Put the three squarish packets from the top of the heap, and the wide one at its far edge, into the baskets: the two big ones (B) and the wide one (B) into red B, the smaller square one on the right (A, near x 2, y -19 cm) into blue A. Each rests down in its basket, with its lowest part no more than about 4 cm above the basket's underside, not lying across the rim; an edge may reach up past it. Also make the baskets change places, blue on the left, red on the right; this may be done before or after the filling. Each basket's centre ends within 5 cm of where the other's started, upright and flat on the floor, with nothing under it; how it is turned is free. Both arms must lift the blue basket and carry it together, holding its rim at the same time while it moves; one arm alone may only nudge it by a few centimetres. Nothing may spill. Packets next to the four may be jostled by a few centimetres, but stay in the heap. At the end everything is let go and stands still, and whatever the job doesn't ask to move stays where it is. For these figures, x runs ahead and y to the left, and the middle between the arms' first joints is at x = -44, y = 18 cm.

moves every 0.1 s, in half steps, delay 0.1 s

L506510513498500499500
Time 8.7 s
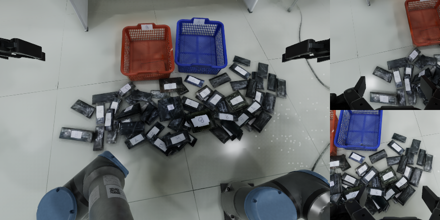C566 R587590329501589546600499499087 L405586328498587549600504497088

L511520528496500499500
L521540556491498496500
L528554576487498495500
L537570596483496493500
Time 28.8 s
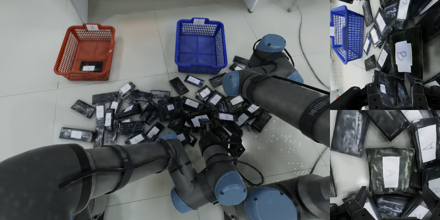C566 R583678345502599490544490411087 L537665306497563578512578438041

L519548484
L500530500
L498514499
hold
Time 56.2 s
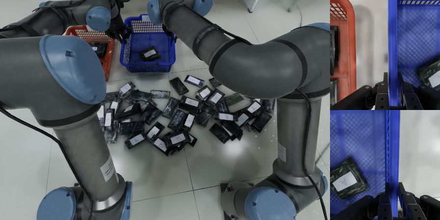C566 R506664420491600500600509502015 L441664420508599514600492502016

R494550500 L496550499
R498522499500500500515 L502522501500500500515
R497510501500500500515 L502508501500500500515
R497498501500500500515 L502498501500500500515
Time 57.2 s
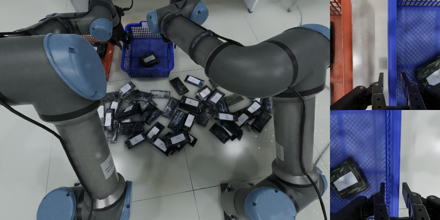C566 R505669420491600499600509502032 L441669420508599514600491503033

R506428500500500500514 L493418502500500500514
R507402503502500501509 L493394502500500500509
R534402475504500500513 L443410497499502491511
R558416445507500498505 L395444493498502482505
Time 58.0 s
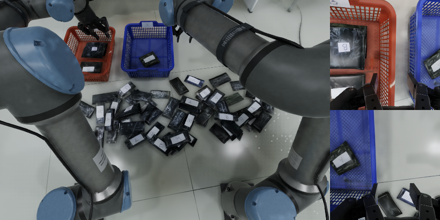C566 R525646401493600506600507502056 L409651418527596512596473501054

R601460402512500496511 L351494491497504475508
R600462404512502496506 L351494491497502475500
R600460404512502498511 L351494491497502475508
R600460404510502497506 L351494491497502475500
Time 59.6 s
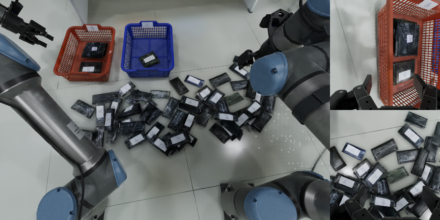C566 R577627350499597526600501500087 L351657414557582507582442500070

hold
L509514499
L517526500
L532546500500500500489
L540552501500500500489
L543554500500500500477
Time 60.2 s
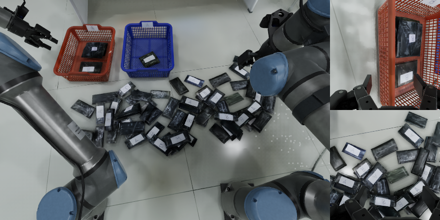C566 R577627350499597526600501500087 L356666414558582506582442500060

L539548500500500500487
L530536501502500501481
L523528501500500500492
L513512501500500500460
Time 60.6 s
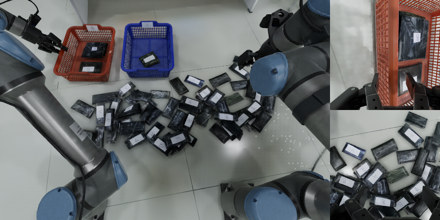C566 R577627350499597526600501500087 L361673414558582506582442499040

L506502500500500500460
L501500498500500500461
L500500500500500500477
L500498500500500500484
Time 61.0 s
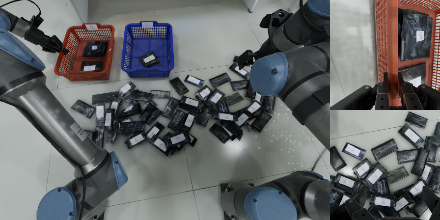C566 R577627350499597526600501500087 L362673414558582506582442500017

L500498500502500501484
L500498500500500500484
hold
L500480500
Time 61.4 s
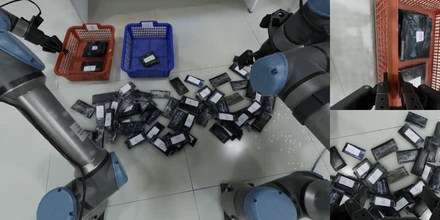C566 R577627350499597526600501500087 L362673414558582506582442499017

L500466500
L500428500
L499400502
L500372500
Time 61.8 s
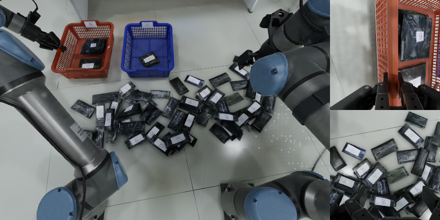C566 R577627350499597526600501500087 L362660414558581505582442500017

L499362502
L520360504
L543368506
L593412509
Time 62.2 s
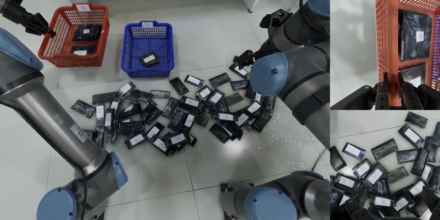C566 R577627350499597526600501500087 L365639415558581505582442500016

L623450514502498501490
L651486514
L651490516
L651496514
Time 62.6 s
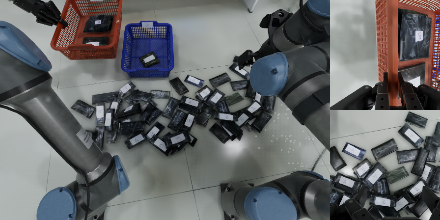C566 R577627350499597526600501500087 L389633417557582506582442500016

L651496516500498500490
L651496516
L651494516
L651496516
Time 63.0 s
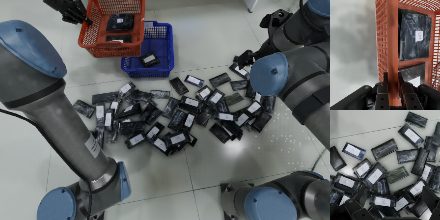C566 R577627350499597526600501500087 L416633420557582506582442501016

L651496514502498501490
L652496517
L653496515
L652496517500498500490
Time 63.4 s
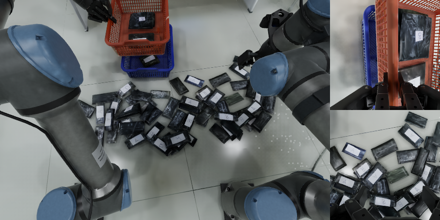C566 R577627350499597526600501500087 L444633423557582508582443501016

L651500514
L651500516
L651498516
L650498518
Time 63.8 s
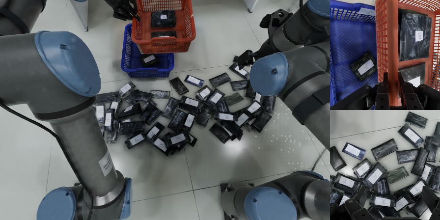C566 R577627350499597526600501500087 L471633426557582508582443502016

L651500516501498498490
L650500518
L651500516
L652502519500498500490
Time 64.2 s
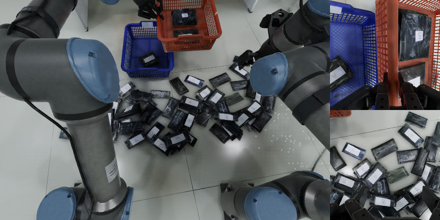C566 R577627350499597526600501500087 L499632428557581508582442503016

L651506516
L622544513
L594578511
L547616506
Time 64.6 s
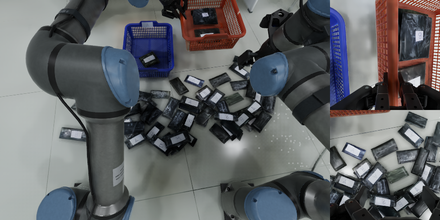C566 R577627350499597526600501500087 L521639431557582509582442504016

L523626502
L498626499500500511490
L496618500500500522490
L491594501498500542490
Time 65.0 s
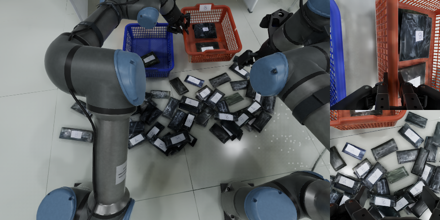C566 R577627350499597526600501500087 L524663431550586508586450504016

L487574499498500555490
L488550502498500553490
L490546498498500542490
L496526500500500522514
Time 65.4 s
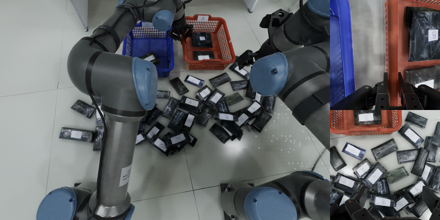C566 R577627350499597526600501500087 L522672431524597508597475504016

L498512499501500509515
L500502500500500500515
L500500500500500500508
hold
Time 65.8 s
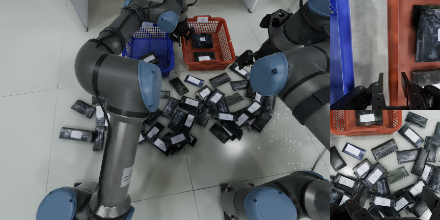C566 R577627350499597526600501500087 L522674431520598508598479504031

hold
hold
L496480500500500500504
L492458499
L485420500500500500513
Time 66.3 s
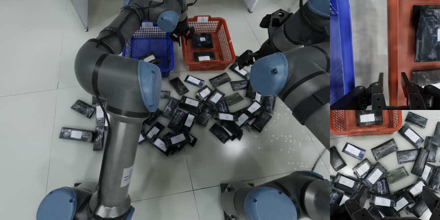C566 R577627350499597526600501500087 L521671431520598507598479504034

L482396502500500500509
L488378482504502501515
L495376464507506505507
L477386428513512511519
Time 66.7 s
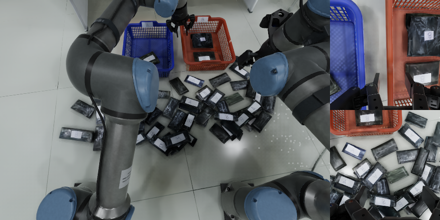C566 R577627350499597526600501500087 L519652428519598509598480503049

L456400410516516515513
L438410394519516518524
L440410397519516516513
L444416403518516515522
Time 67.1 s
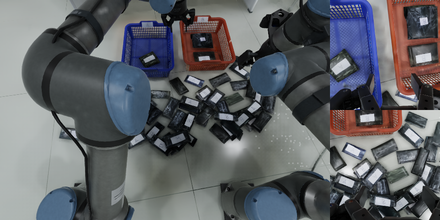C566 R577627350499597526600501500087 L510635411510598517599491491073

L447422410516516515511
L462440433511512511514
L471458452508508507500
L487480478
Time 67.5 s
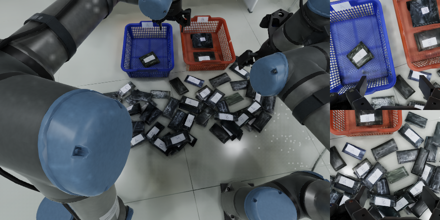C566 R577627350499597526600501500087 L502623398505597524599499483088

L493490491
hold
hold
hold
